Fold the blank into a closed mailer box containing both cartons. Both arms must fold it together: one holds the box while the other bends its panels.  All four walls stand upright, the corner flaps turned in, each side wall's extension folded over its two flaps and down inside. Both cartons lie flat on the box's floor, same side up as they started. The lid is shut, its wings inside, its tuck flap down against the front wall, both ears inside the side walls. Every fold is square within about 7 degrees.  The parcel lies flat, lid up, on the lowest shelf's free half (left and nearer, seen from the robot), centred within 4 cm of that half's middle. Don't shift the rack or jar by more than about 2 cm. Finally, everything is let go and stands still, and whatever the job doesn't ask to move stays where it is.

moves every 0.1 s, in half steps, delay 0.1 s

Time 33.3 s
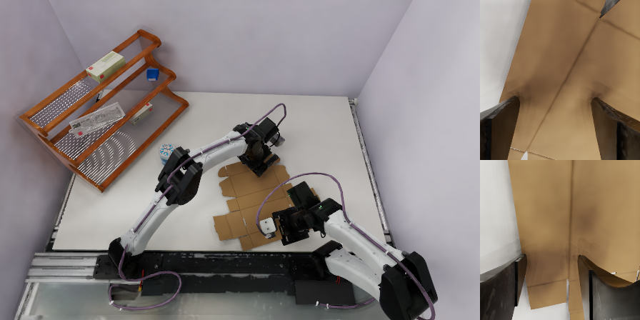C559 R553740323462592506469481593053 L526741382526593525567501426071

R507504488 L496524491
R505502489 L496524491
R505504489 L496524491
R505504489 L496522491
R506504491 L496524491
R506502491 L496524491
R503502491 L496522491
R504502492 L496522491
R503502493 L496522491
R501502494 L496522491
R501502494 L496522491
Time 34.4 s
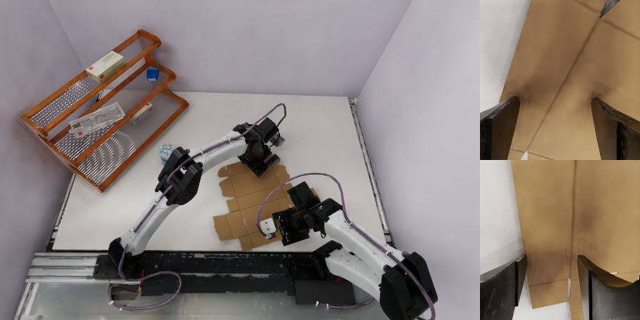C559 R554740323463593506469482593053 L526741382526593525567501426071

R501502494 L496522491
R501502494 L496522491
R501502494 L496524491
R502502496 L496524491
R501502497 L496522491
L496522491
L496522491
L496522491
R501494497494500499500 L496522491
R501488494492500498500 L496522491
R501490494491500497500 L496524491
R499490496494500499500 L496522491
R495488503499502503500 L496524491
R493488504501502504500 L496522491
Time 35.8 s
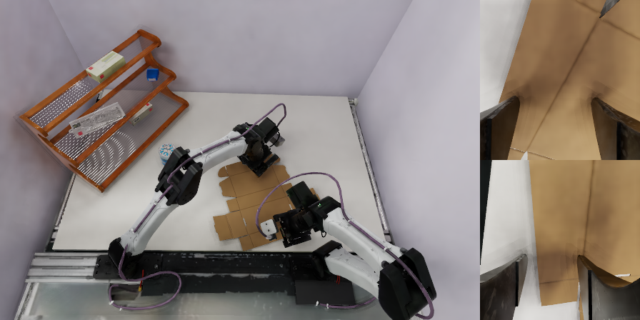C559 R555741320466594499468489594052 L526741382526593525567501426071

R489488512503502505500 L496522491
R484488520507502507500 L496522491
R482490527511502509500 L496524491
R482490527511502509500 L496524491
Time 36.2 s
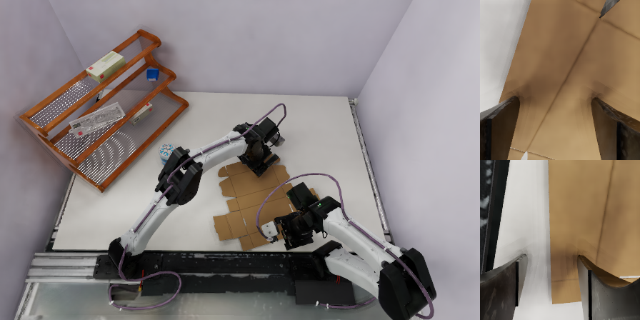C559 R557741318468595496468493594052 L526741382526593525567501426071

R482492527511502509500 L496522491
R482494527511502509500 L496522491
R482496527511502509500 L496522491
R482498527511502509500 L496522491
R479496533511502509500 L496522491
R476496540511502509500 L496522491
R475496543511502509500 L496522491
R474494548511502509500 L496522491
R474492551514500510500 L496522491
R472492555517500511500 L496522491
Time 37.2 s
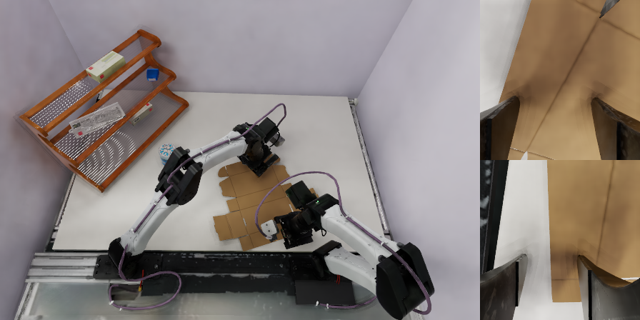C559 R557741318469595493468497595052 L526741382526593525567501426071

R469490559518500512500 L496522491
R469490561520500513500 L496522491
R469488561522500514500 L496522491
R469488561523500513500 L496522491
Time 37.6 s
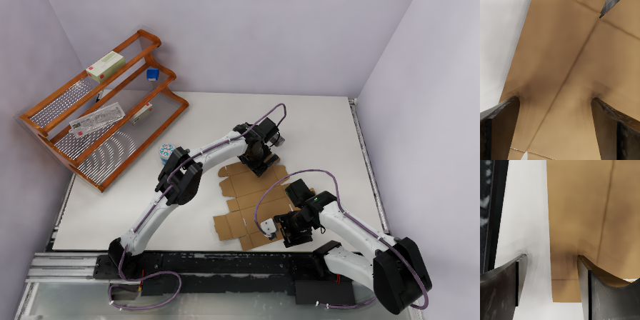C559 R557741318470595490469500595052 L526741382526593525567501426071

R469490561523500513500 L496522491
R469490561525498512500 L496524491
R469490561525498512500 L496522491
R469490561526498514500 L496522491
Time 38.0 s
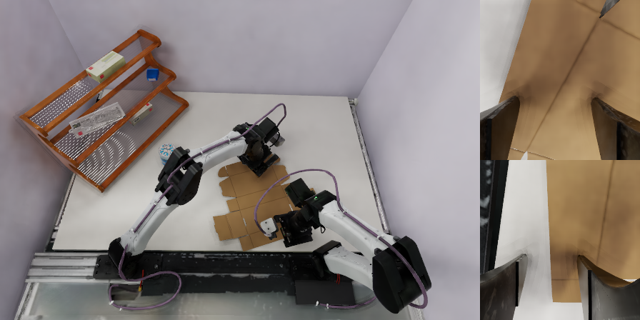C559 R557741318470595490469500595052 L526741382526593525567501426071

R469490561526500514500 L496522491
R469490561526498514500 L496522491
R469490561526498514500 L496522491
R469490561526500514500 L496524491
R469490561526498514500 L496524491
R469490561526498514500 L496522491
R469490561526498514500 L496524491
R469490561526498514500 L496522491
R500500500500500500500 L496522491
L496522491
L496524491
R498500504 L496522491
R498500504 L496524491
R498500504 L496522491
R498500504 L496522491
R498500504 L496522491
R498500504 L496522491
R487492502506500506500 L496524491
R476484499512502511500 L496522491
R476486504515502512500 L496522491
R478488510515504512500 L496524491
R476488525517504511500 L496522491
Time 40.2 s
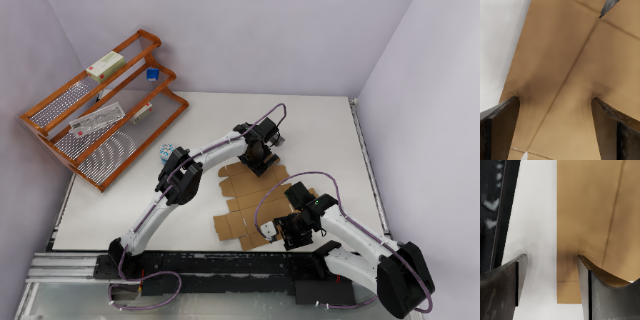C559 R557741315470595491468499595052 L526741382526593525567501426071

R472486538519504511500 L496524491
R471484543523504513500 L496524491
R470486549523504513500 L496522491
R470486549523504513500 L496522491
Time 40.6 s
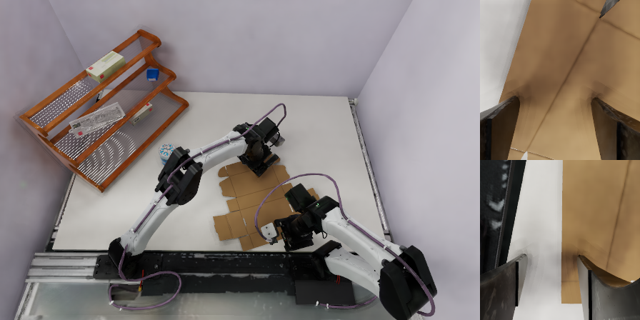C559 R557741315470595492468498595052 L526741382526593525567501426071

R469486547523502513500 L496522491
R470486549523502513500 L496524491
R470488549523502513500 L496522491
R470488549522502512500 L496522491
R470490549522502512500 L496522491
R469490547520502513500 L496522491
R470492546520502513500 L496522491
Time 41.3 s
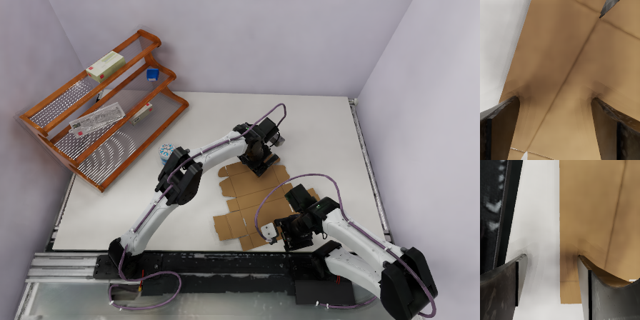C559 R557741315469595493469497595052 L526741382526593525567501426071

R473492542520500513500 L496522491
R471494543520500513500 L496522491
R473494542520500513500 L496522491
R473498542518498512500 L496522491
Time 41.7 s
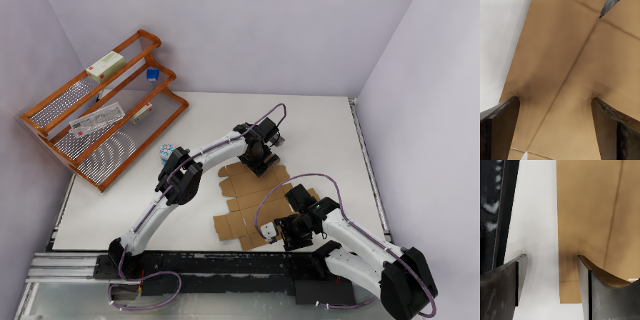C559 R557741316469595494470497595053 L526741382526593525567501426071

R473496542520498513500 L496522491
R473496542520498513500 L496522491
R471494543520498513500 L496522491
R471496543520498513500 L496522491
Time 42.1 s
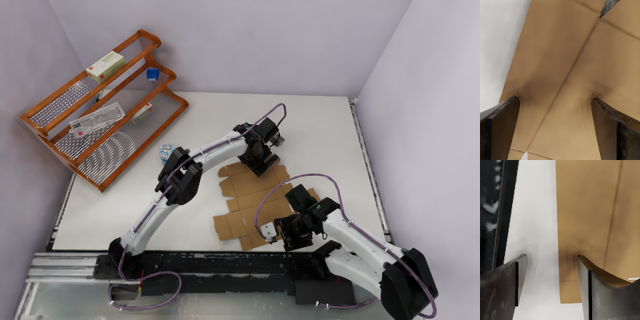C559 R557741316469595495470496595053 L526741382526593525567501426071

R471494543520498513500 L496522491
R471494543520498513500 L496522491
R471494543519498514500 L496522491
R471494543520498513500 L496522491
R471494543520498513500 L496522491
R471494543520498513500 L496522491
R471494543520498513500 L496522491
R471494543519498514500 L496522491
R471494543520498513500 L496522491
R500500500500500500500 L496522491
L496522491
L496522491
L496522491
L496524491
L496522491
L496522491
L496522491
L496522491
R495486503503498505500 L496522491
R490474507508496509500 L496522491
R487474516511496509500 L496522491
R483478525514496510500 L496522491
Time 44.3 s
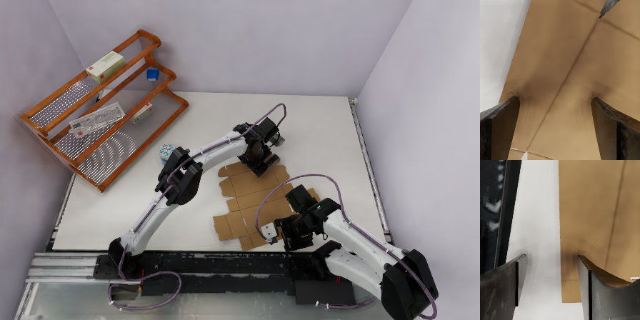C559 R557741315469595494470496595053 L526741382526593525567501426071

R481480532514498510500 L496522491
R479482538515498512500 L496522491
R475482543518496512500 L496522491
R474482548520496513500 L496522491
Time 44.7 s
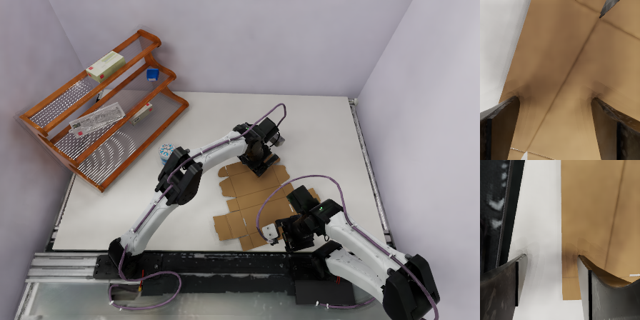C559 R557740315468595496470494595053 L526741382526593525567501426071

R474482548519498511500 L496522491
R475484543518498512500 L496524491
R479486538517498511500 L496522491
R481488537514498510500 L496522491
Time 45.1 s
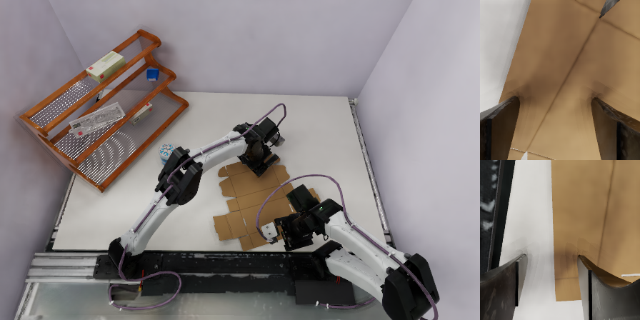C559 R556740317467594498469492595053 L526741382526593525567501426071

R482490534514500510500 L496522491
R482490531513500508500 L496522491
R481490529513498508500 L496522491
R483488528513500508500 L496522491
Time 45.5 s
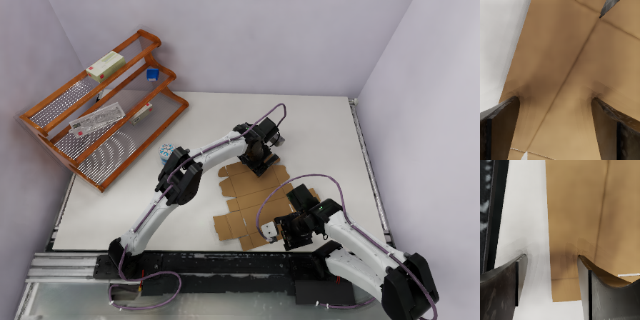C559 R556740318467594499469491595053 L526741382526593525567501426071

R484488527513500508500 L496522491
R484488527511500509500 L496522491
R484490527510500508500 L496522491
R485490524510498508500 L496522491
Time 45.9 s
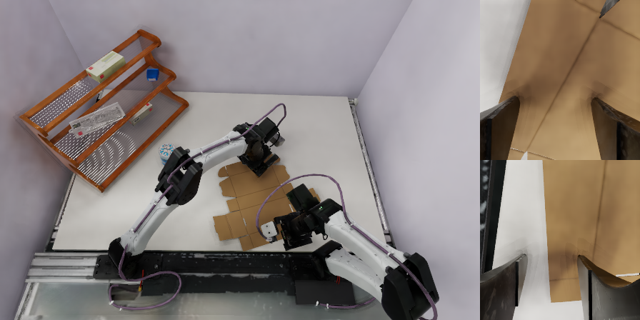C559 R556740318466594500469489595053 L526741382526593525567501426071

R487490520509498506500 L496522491
R492490513506498506500 L496522491
R494492509 L496522491
R495494503 L496522491
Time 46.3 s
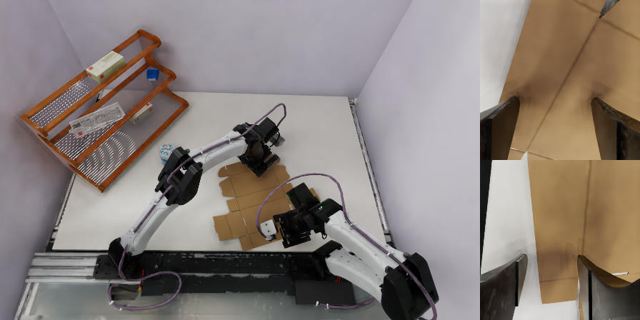C559 R555740320465593503469486594053 L526741382526593525567501426071

R494494502 L496522491
R496494501 L496522491
R496494501 L496522491
R496496501 L496522491
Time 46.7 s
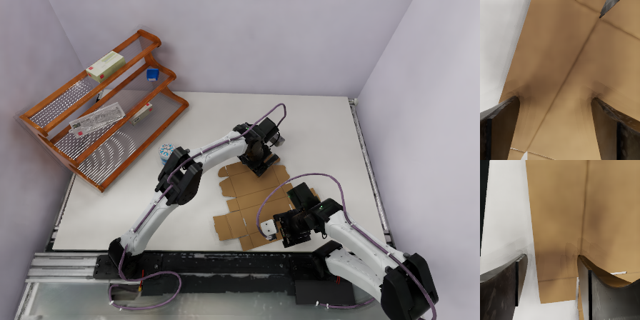C559 R554740321464593503469485594053 L526741382526593525567501426071

L496522491
L496522491
L496522491
L496522491
R500504500492500496500 L496522491
R500508500485500496500 L496522491
R500512500480500492500 L496522491
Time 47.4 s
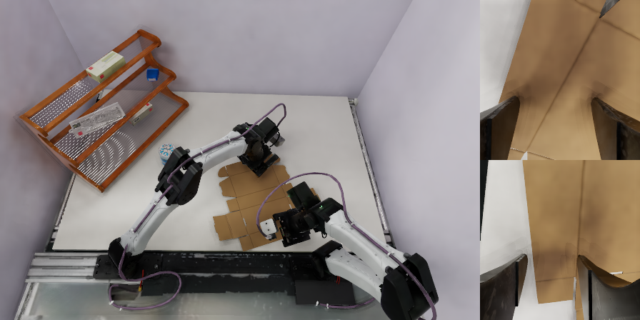C559 R554739321463593502469485594053 L526741382526593525567501426071

R502518499476502492500 L496522491
R501512502482500495500 L496524491
R500506507489500498500 L496522491
R500506507 L496524491
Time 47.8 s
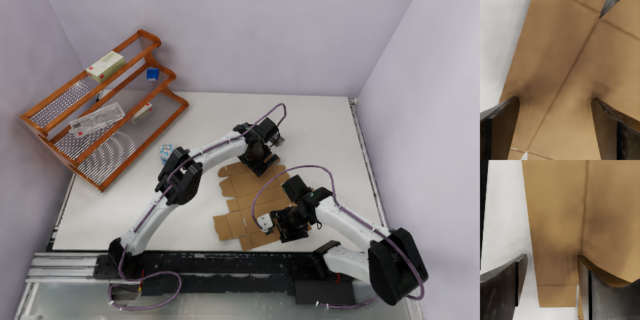C559 R554741321468594490470499595053 L526741382526593525567501426071

R499506510496498498500 L496522491
R497508514 L496522491
R497508517 L496522491
R496508519500498500500 L496522491
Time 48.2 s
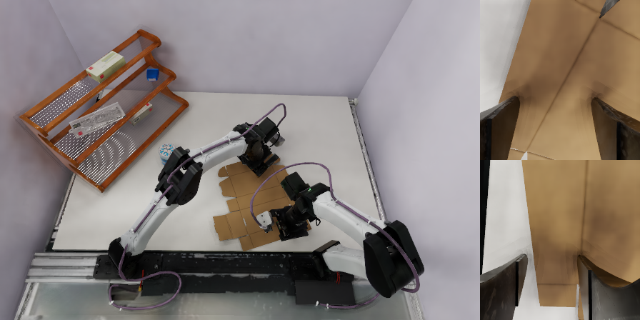C559 R554741321469594486470504595052 L526741382526593525567501426071

R496510522 L496522491
R496510522 L496522491
R497510521507498503500 L496522491
R497510521509496503500 L496522491
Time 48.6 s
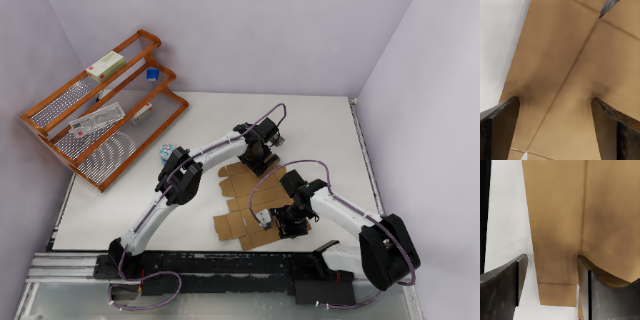C559 R554740321470594483470508595052 L526741382526593525567501426071

R497510521509496503500 L496522491
R497512521511496502500 L496522491
R497512521511498502500 L496522491
R497512521511498502500 L496522491
R496512519511498502500 L496522491
R497512521511498502500 L496522491
R497512521511498502500 L496524491
R497512521511498502500 L496522491
R497512521511498502500 L496522491
R496512519511498502500 L496522491
R496510522514498503500 L496524491
R496508522519498504500 L496522491
R495508525523498506500 L496522491
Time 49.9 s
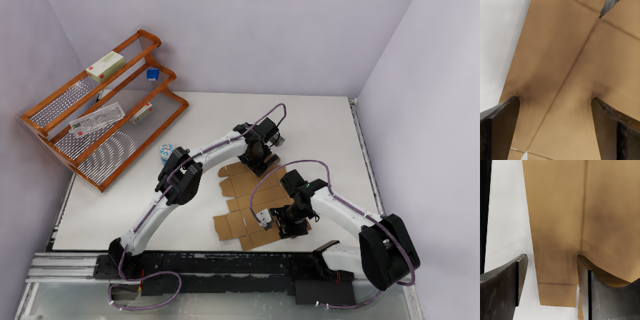C559 R553740322469594483470507595052 L526741382526593525567501426071

R497506521526498507500 L496522491
R508510504518498502500 L496524491
R512512497513498498500 L496522491
R514514496509498496500 L496522491
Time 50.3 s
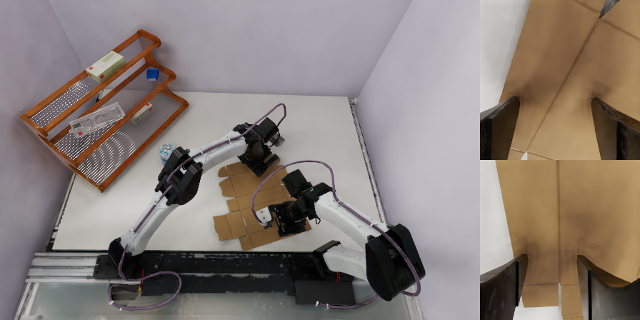C559 R551739326463593495470494595052 L526741382526593525567501426071

R514514496509500496500 L496522491
R514514493506500494500 L496524491
R513514491503500493500 L496522491
R513514491502500492500 L496522491
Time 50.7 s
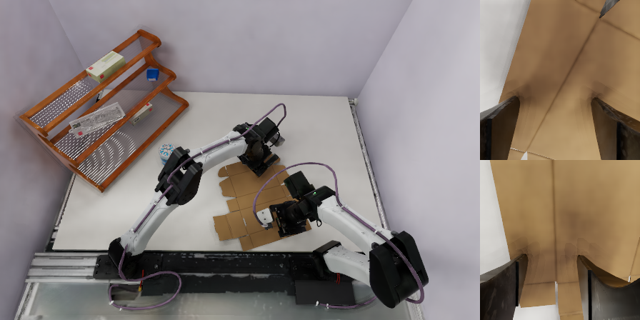C559 R551739327462592499470489595052 L526741382526593525567501426071

R513516491500500493500 L496524491
R513514491496500491500 L496522491
R513514491492500491500 L496522491
R511512491489500491500 L496522491
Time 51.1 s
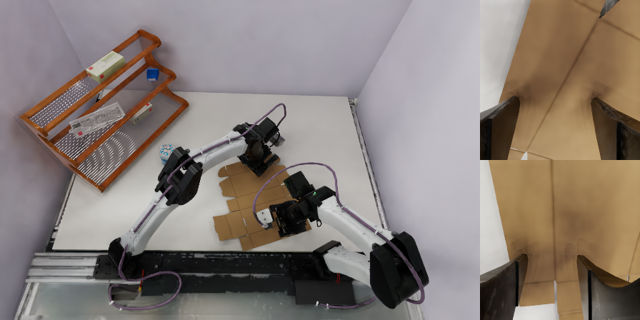C559 R551739327463593499470489595052 L526741382526593525567501426071

R509510492486500490500 L496522491
R507502496490500492500 L496524491
R506498498494500494500 L496522491
R508498497 L494522492
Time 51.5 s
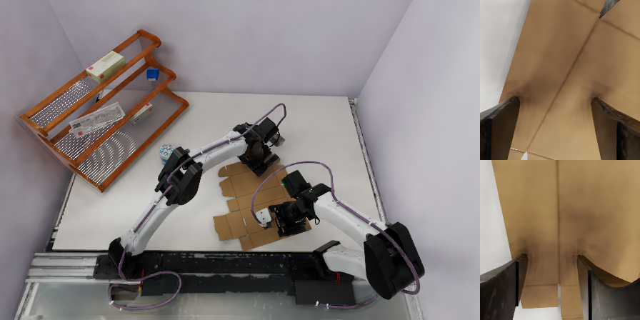C559 R552740326465594495470494595052 L526741382526593525567501426071

R508498494 L496522491
R508498494 L496522491
R507498496 L496522491
R505498497 L496522491
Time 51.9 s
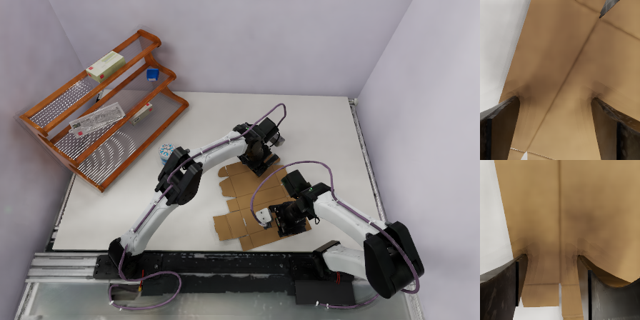C559 R552740326466594493469496595052 L526741382526593525567501426071

L496522491
L496522491
L496522491
L496524491
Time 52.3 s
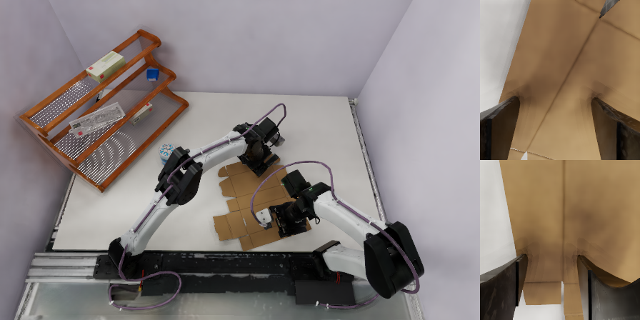C559 R553740325467594493469497595052 L526741382526593525567501426071

L496522491
L496522491
R497492499504500502500 L493492490
R496484498508502504500 L492462488
R498476497512504504500 L491434487
R498480497509504503500 L490434485
R503490483512504504500 L486410476496494498500
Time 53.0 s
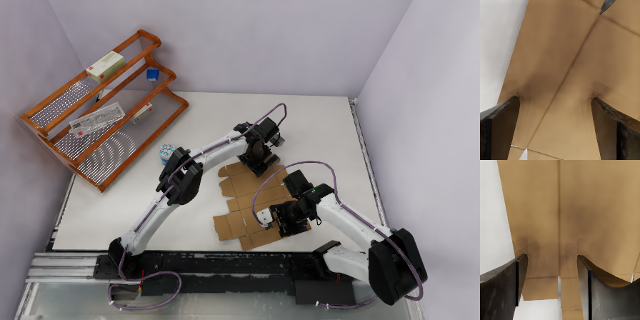C559 R552737326465594498469491595052 L525741381523595522567501426071

R507498474515504504500 L487386473501488490500
R510500465521504506500 L480384458498476479493
R514506460522504507500 L474380446498466472493
R518510459521506506500 L474380438499458462490
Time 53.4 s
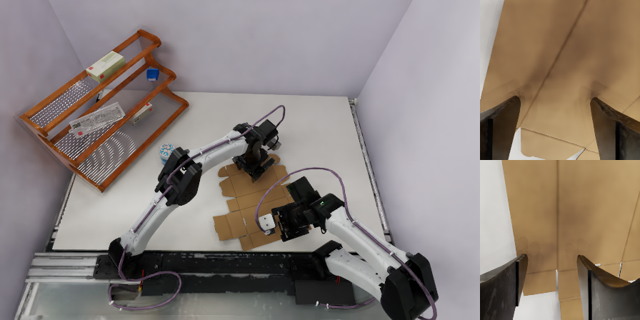C559 R552734324461592509468477592052 L519740374517597516571499430068

R520514461518508505500 L490382449503452455495
R516516470510508501500 L496394455506450451492
R514520478501510497500 L500406457504448452495
R514526488491512494500 L498410458504448452492
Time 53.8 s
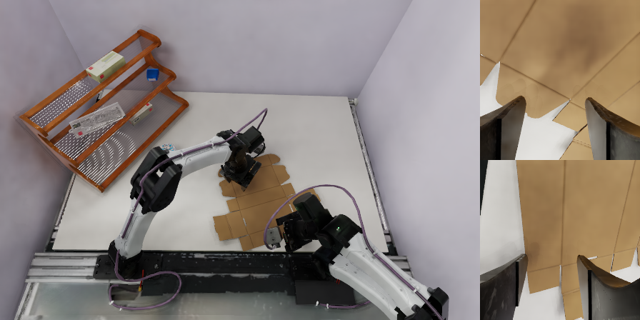C559 R553732320455587522469462587052 L510735361521597514583490446058

R511524491492510496500 L498412458502448453495
R509522492493508497500 L499412455502448453492
R507522493493506497500 L499412455502448453495
R504518495494504499500 L498416453502448453492
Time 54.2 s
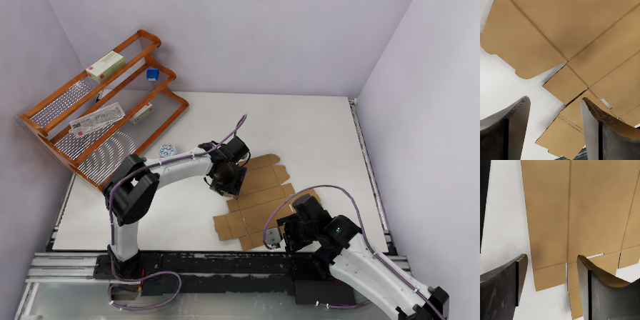C559 R554733319458588521471464589052 L504733350527595516592479468049

R501508497 L497418452501448454495
L497422452501448454492
R497500502 L494424451499448455495
R495498503 L496426455500452457492
